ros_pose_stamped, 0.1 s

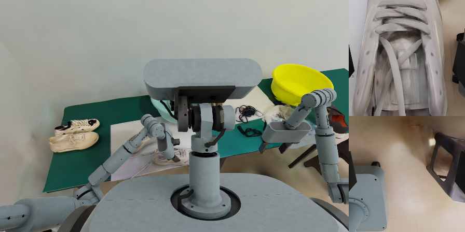R 387 -424 189, -3 0 -100, -2 -100 1, 88. L 452 13 78, 4 -39 -92, -100 -8 -1, 88. Camera 6 47 885, 65 -3 -76, -4 -100 1
right_pose: {position: {x: 0.3870, y: -0.4244, z: 0.1893}, orientation: {x: 1.000, y: -0.012, z: -0.017, w: 0.003}}
right_gripper: {position: 0.0875}
left_pose: {position: {x: 0.4520, y: 0.0127, z: 0.0778}, orientation: {x: 0.721, y: -0.664, z: 0.149, w: 0.131}}
left_gripper: {position: 0.0877}

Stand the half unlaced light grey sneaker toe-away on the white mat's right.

right_pose: {position: {x: 0.3872, y: -0.4243, z: 0.1893}, orientation: {x: 1.000, y: -0.012, z: -0.017, w: 0.002}}
left_pose: {position: {x: 0.4514, y: 0.0133, z: 0.0685}, orientation: {x: 0.720, y: -0.665, z: 0.149, w: 0.131}}
